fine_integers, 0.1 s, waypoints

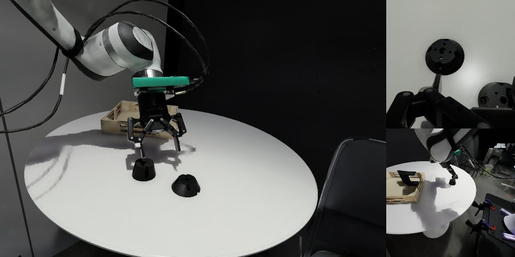R 555 -98 66, -29 -54 -79, -82 57 -9, 87. Camera 194 -374 319, 82 44 -36, 51 -85 12
55550,-9822,6563,11474,-22777,5005,8727

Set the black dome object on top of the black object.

55144,-14449,5334,11528,-26892,2151,8774
